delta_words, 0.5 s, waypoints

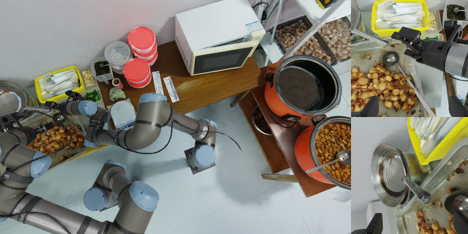R -702 1013 332, -88 45 16, 45 89 -8, 88. L -604 817 178, -16 88 46, 94 -1 34, 88. Camera 1242, 0 96 27, 100 0 0

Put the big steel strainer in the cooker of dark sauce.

R left 67 down 44 away 8 tipaway 0 close 39
